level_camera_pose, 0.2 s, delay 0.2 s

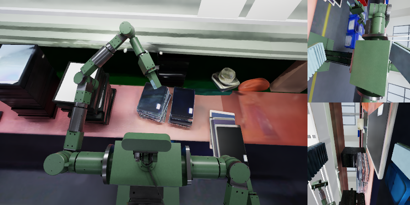R 547 1085 58, 3 1 100, 0 100 -1, 86. L 28 714 462, 46 47 -75, 13 -87 -47, 86. Camera 1176, 2 89 46, 100 -2 0
R637771264503501600500600499086 L507679366546547425513413453086

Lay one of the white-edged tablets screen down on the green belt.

L531685361547527416507404474086
